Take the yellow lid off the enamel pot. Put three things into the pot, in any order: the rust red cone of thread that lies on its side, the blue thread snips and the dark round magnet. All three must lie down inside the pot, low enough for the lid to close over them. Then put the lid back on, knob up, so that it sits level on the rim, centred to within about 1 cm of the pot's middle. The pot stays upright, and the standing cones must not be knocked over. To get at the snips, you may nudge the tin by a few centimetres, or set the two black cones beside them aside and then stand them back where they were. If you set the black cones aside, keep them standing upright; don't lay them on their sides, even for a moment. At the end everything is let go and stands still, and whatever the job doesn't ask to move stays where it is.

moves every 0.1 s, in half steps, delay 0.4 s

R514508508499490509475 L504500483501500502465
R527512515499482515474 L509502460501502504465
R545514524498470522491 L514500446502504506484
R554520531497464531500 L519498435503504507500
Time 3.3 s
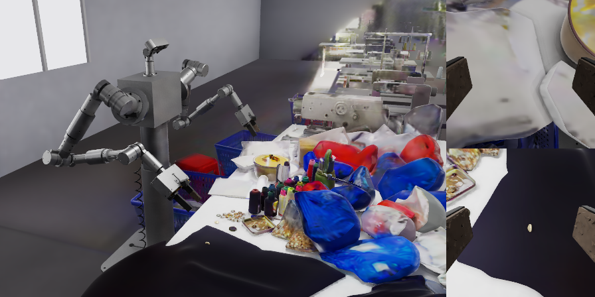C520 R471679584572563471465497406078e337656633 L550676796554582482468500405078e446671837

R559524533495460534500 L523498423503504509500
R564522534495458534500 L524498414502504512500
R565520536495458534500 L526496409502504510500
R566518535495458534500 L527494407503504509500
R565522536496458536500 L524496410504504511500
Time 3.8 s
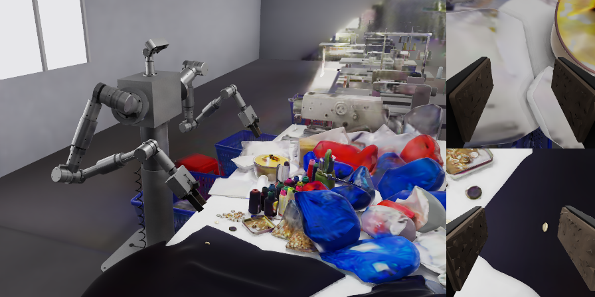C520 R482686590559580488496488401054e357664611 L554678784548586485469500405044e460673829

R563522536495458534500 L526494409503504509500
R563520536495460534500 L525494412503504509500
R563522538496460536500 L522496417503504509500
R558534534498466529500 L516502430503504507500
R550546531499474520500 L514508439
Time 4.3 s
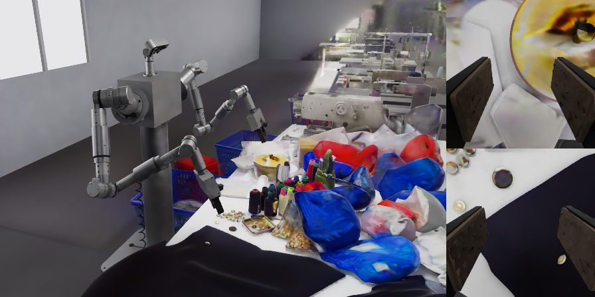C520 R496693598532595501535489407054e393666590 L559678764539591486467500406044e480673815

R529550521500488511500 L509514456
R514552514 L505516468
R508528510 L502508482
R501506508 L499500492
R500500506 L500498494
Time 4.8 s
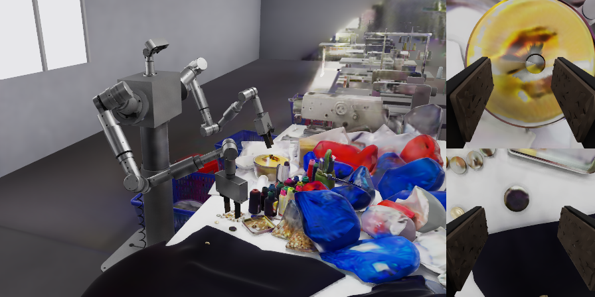C520 R509703606505600504564499423053e422660588 L564680747532594488466499406044e490669802

R501500504 L500498494
R501500504 L500498494
R502500506 L500498494
L499498496
hold
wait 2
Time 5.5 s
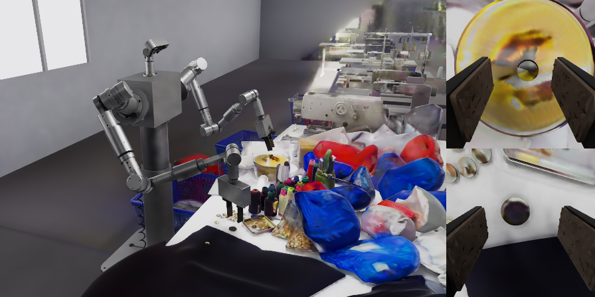C520 R511708607505600504565500424053e422661590 L565682745532594488466499406044e490669801

R495528504 L500520496
R490556508 L501538491
R490554508 L500538494
R494542507 L500532496
R497534503 L499528498
R498530501 L498526501
R500516500 L499516503e502500512
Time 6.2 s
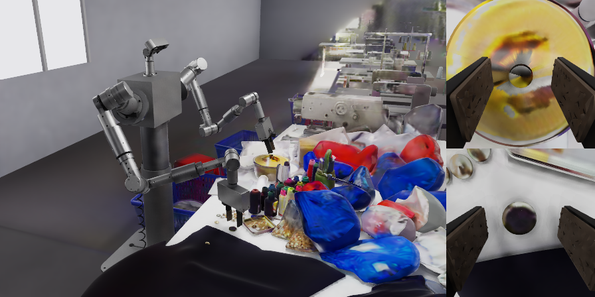C520 R510716608505600504564500423053e420662591 L565686743533594487465499406044e488670802

L501504502e510498509
hold
hold
hold
hold
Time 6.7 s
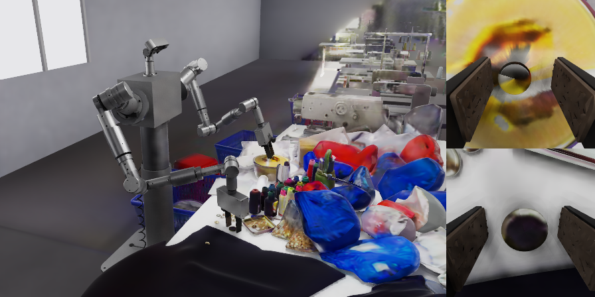C520 R510721609505600504565500424053e418664592 L565692742533594487465499406044e486671804

R500502500499502498460 L498500501501500502460
R500502500499502498460 L500500500501500502460
R496508500500502500466 L499500498500500500475
R497500499500500500469 L499500498500500500478
R497502499500500500469 L500500500500500500478
R497502499500500500469 L500500500500500500478
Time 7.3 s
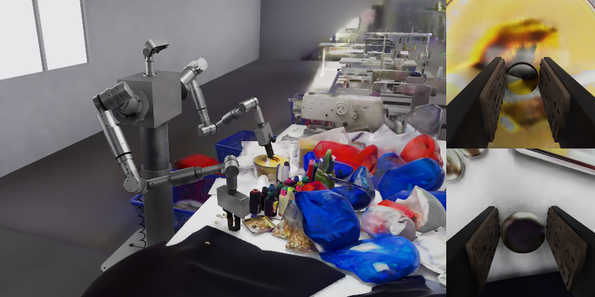C520 R510720609506600504565500424034e418664592 L565692742532594487465499406023e487671804

R498474505 L501474502
R498448511 L500450506
R506436528 L506460540
R512434543503500497490 L511478575
R520436571506500493490 L514490606
R526438597509500490490 L516496622
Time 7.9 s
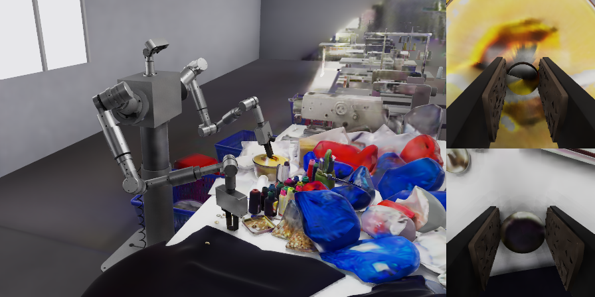C520 R509718610505600504564500423033e418664592 L564689743531594488465500406023e487671805

R528436609508498488490 L518496628
R528436609509498490490 L518496628
R531440612509498490490 L515498620
R534444613508498488490 L513498610
R542458619510498488490 L511498586
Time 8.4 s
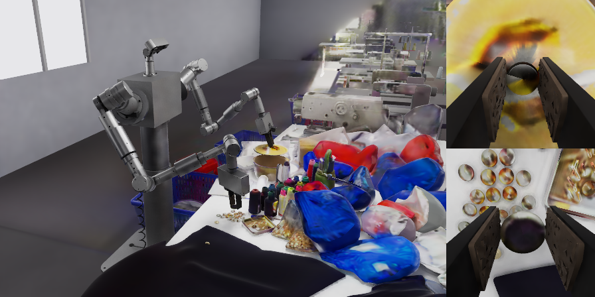C520 R513701627511599509564500423033e426663598 L568683766532594487464499407023e488671816

R547474621510498488490 L507498564
R554488621510498488490 L504498533
R556500620510498488490 L501500508
R555502618510498488490
R554502616510498488490
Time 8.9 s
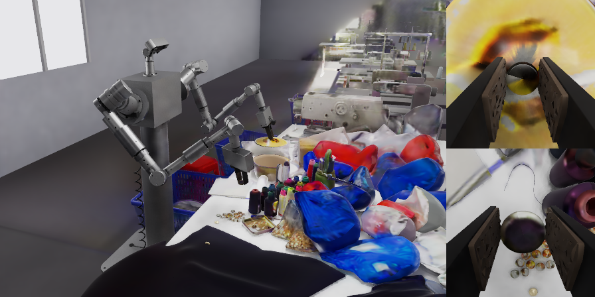C520 R524687661522596518565500424033e437662615 L571683796532594488465500406023e485671831

R555504618511500489490
R555502618511500489490
R557502618510498488490
R557502618510498488490
R554502616510498488490
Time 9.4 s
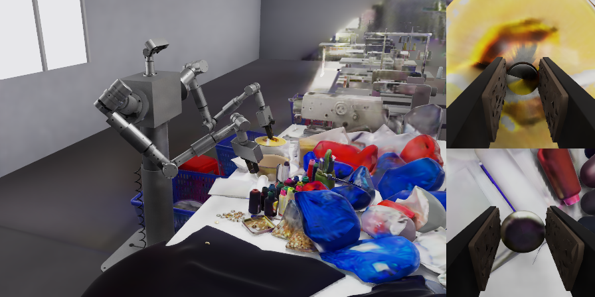C520 R540688692532590528565500424033e444658631 L571683797532594488465500406023e484671833

R555500618510498488490
R552500611509500490490
R547500604509498490490
R536500578507498491490
R525498557504500494490
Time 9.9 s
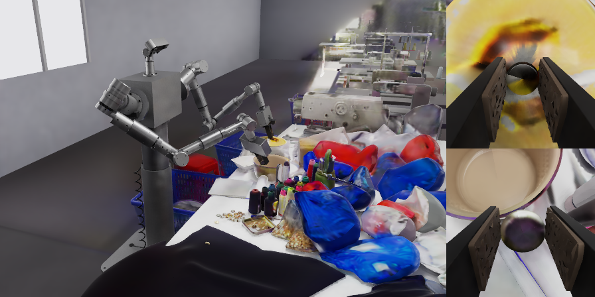C520 R556689723542583537566500425033e450651647 L571683797532594488465500406023e484671833

R514498531
R501500508
Re504500492
Re505500492
hold
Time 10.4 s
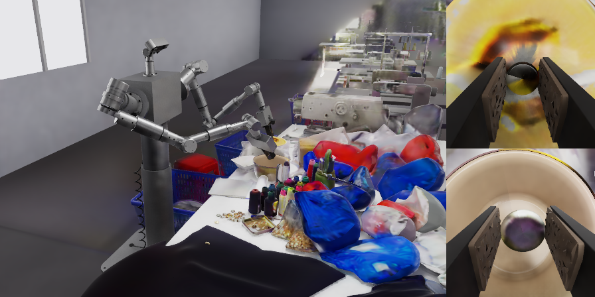C520 R564689742547578541566500425033e455642657 L571683797532594488465500406023e484671833

hold
hold
hold
R503530509503492497490
R507558519506484493490
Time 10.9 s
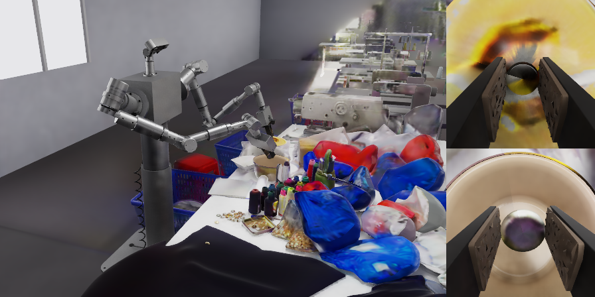C520 R564689742547578541566500425033e455642658 L571683797532594488465500406023e484671833

R504570511503490497490
R501574502
R498558501
R497544499
R500522500
R500504500
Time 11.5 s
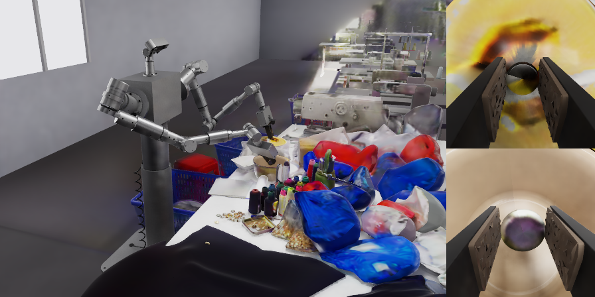C520 R566701744546576546571499430033e454642658 L571683797532594488465500406023e484671833

hold
hold
hold
hold
R500500500500500500514
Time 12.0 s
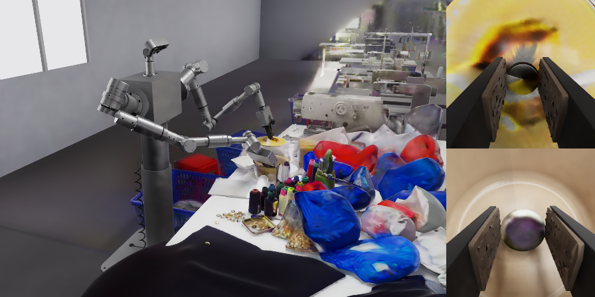C520 R565709744546576546571499430033e454642659 L571683797532594488465500406023e484671833

R500500500500500500508
hold
hold
hold
hold
hold
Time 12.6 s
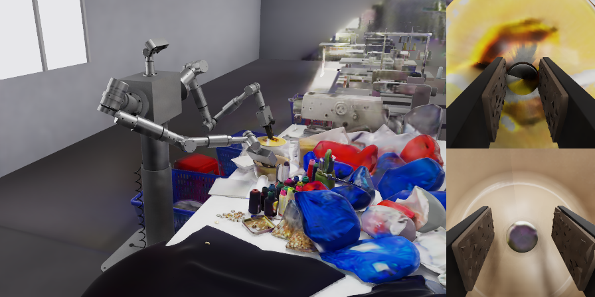C520 R565709744546576546571499430043e454642659 L571683797532594488465500406023e484671833

R499470496
R496440495
R487426481500502500500
R481416466502506499500
R463442429501520497500
R450474395500530496500
R443494382502534495500
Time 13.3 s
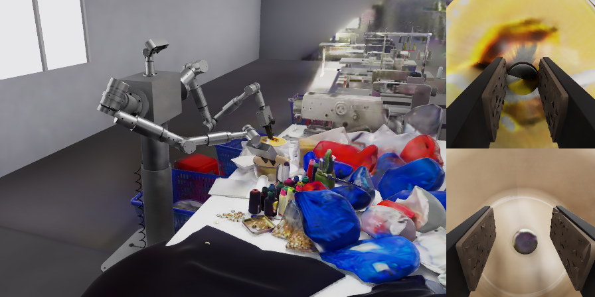C520 R564699744546575547572499430041e452645657 L571683797532594488465500406023e484671833

R442498379502534495500
R440508379500532496500e415558444
R440516379500534496500e416548442
R442524379500534496500
R443530381501532497500
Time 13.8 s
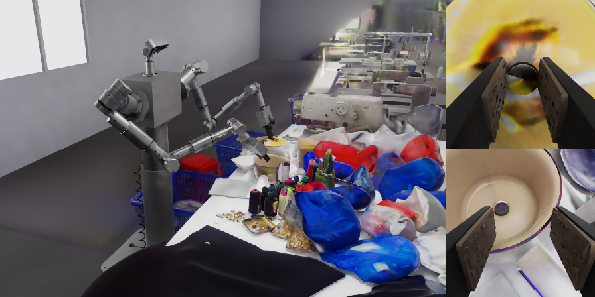C520 R551687718560572534551498414041e433662647 L571683797532594488465500406023e484671833

R441530383500532496500
R441534383500534496500
R441532383501532497500
R441532381500532496500
R439534382500534496500
